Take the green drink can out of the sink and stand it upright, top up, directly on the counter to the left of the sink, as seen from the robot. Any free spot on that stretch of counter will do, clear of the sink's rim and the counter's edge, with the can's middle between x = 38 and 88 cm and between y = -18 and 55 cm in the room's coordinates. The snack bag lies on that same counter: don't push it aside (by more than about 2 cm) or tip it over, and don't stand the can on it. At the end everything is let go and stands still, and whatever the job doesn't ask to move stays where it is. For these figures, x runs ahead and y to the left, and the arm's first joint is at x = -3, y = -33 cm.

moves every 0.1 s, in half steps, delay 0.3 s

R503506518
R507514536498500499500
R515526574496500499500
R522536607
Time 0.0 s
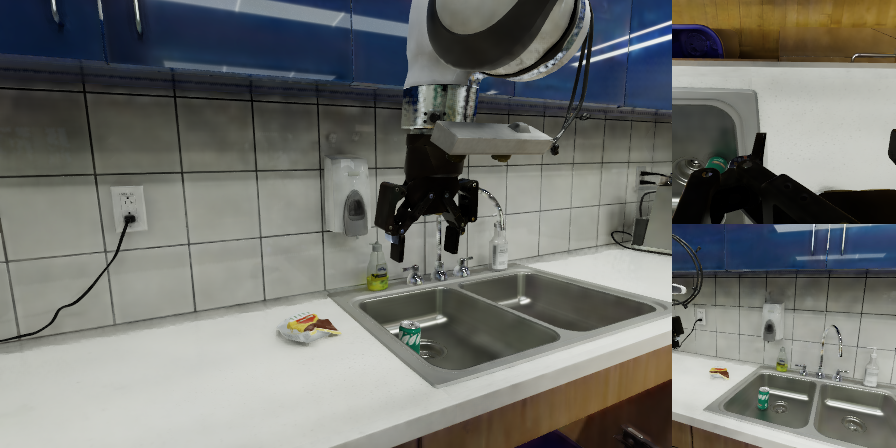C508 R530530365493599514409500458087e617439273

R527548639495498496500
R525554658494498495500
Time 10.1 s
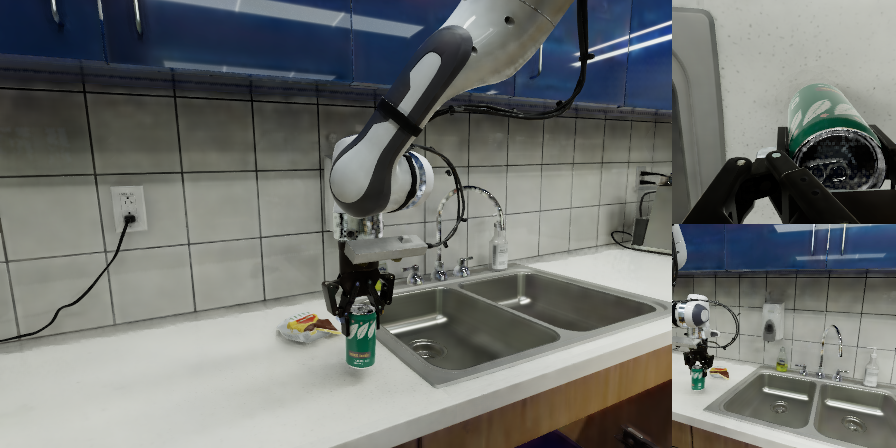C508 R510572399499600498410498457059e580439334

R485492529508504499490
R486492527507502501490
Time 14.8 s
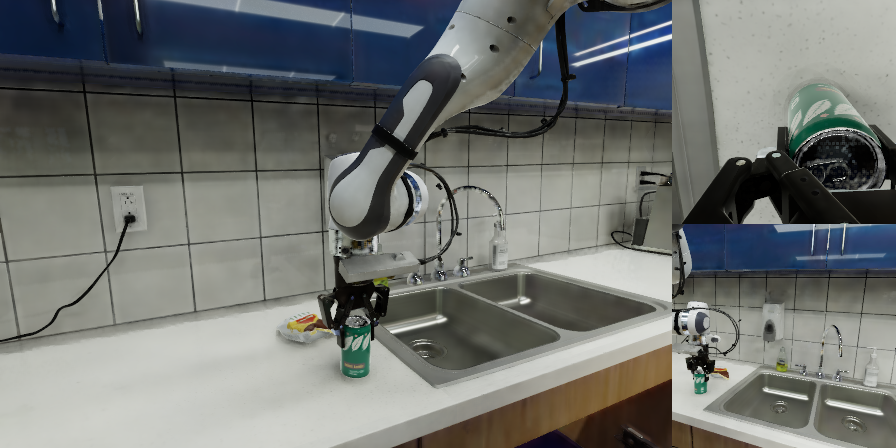C508 R507578403499600501409499458059e577442339

R501488498498500499514
R500478497498500499505
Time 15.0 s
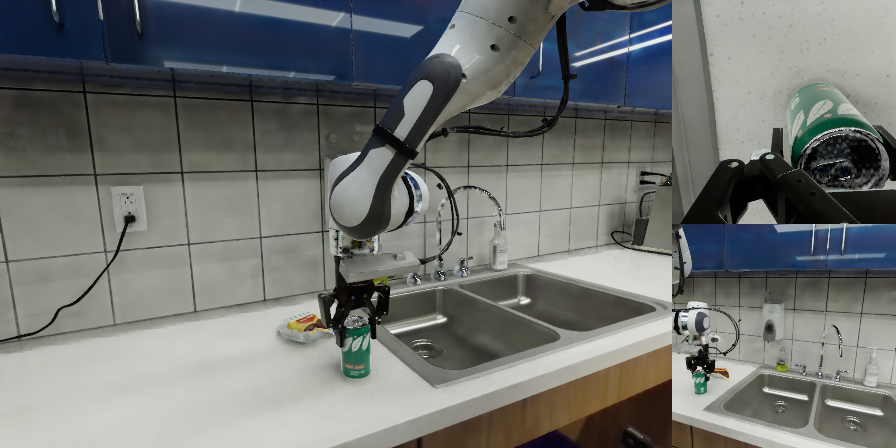C508 R507578403499600501409500458070e577442339

R500452497
R501426496
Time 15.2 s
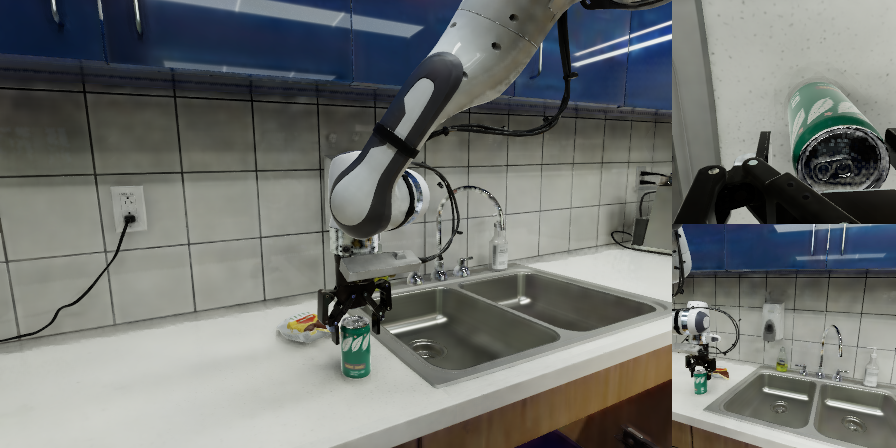C508 R508578403499600502409500458088e577441338

R503396493
R500376490
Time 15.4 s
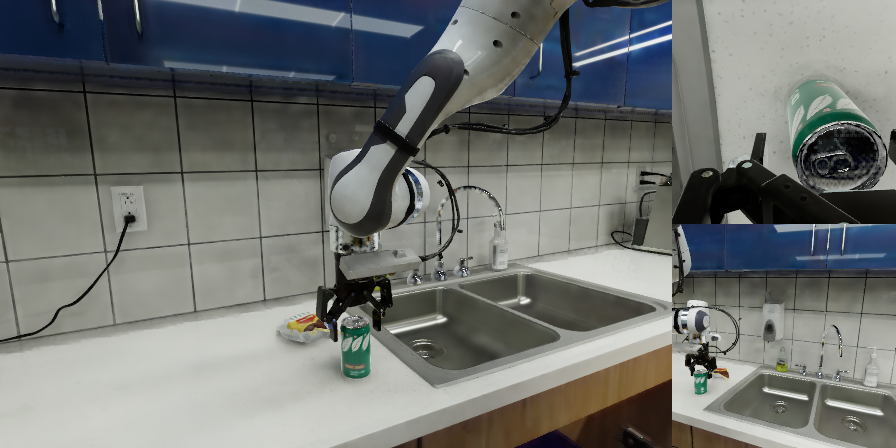C508 R507576404498600503409499458088e578440337

R496388489493500499500
R493410487492498501500
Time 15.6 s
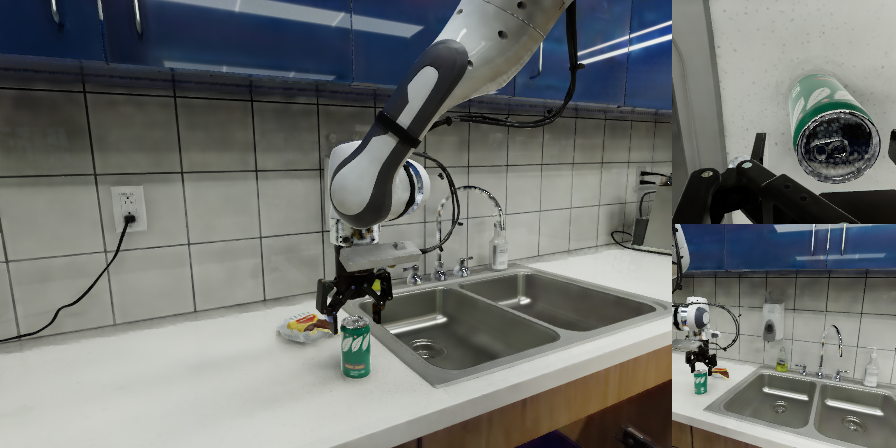C508 R508572404499600503409500459088e579439335

R491450485492496501500
R490480487490496500500
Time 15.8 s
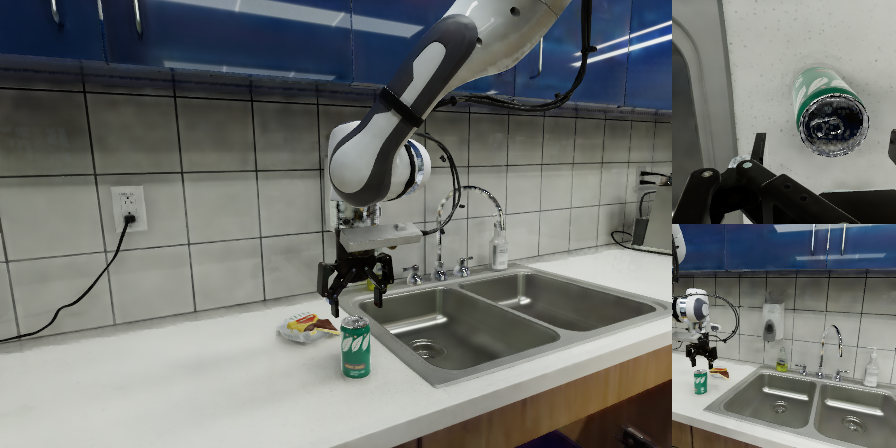C508 R509561405500600505408502460088e582437330

R490498487490496500500
R489504488490496500500
